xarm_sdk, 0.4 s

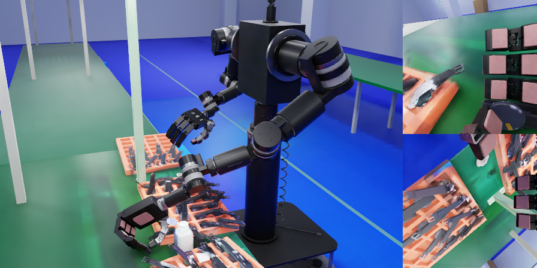R 325 -243 163, 14 75 -64, 99 -8 12, 80, tips -30 90 162, -5 172 196, -9 197 172, -7 217 144. L 712 422 34, -2 -3 -100, -98 -20 3, 20, tips -20 -100 154, -34 -117 137, -40 -137 114, -39 -154 87. Camera 940 1680 945, -32 -88 -34, -94 34 0
right.set_servo_cartesian([325.1, -242.6, 163.1, 169.8, -49.1, 93.1])
right.set_gripper_position(584)
right.move_thumb(-29.6, 89.5, 162.2)
right.move_index(-4.8, 172.1, 195.7)
right.move_middle(-9.5, 196.9, 172.2)
right.move_ring(-6.8, 216.6, 143.6)
left.set_servo_cartesian([711.6, 422.0, 33.8, 178.3, -1.5, -78.4])
left.set_gripper_position(136)
left.move_thumb(-19.6, -100.1, 154.5)
left.move_index(-33.9, -116.9, 137.3)
left.move_middle(-40.2, -136.8, 113.7)
left.move_ring(-39.0, -154.4, 87.3)

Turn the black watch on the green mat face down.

right.set_servo_cartesian([325.2, -242.8, 162.9, 169.7, -49.1, 93.1])
right.set_gripper_position(583)
right.move_thumb(-29.5, 89.6, 162.1)
right.move_index(-5.1, 171.8, 195.5)
right.move_middle(-9.6, 196.9, 172.1)
right.move_ring(-7.2, 216.3, 143.4)
left.set_servo_cartesian([713.3, 419.2, 33.7, 177.9, -1.2, -79.4])
left.set_gripper_position(131)
left.move_thumb(-19.3, -100.0, 154.5)
left.move_index(-34.0, -116.6, 137.0)
left.move_middle(-40.3, -136.5, 113.5)
left.move_ring(-39.1, -154.0, 87.0)
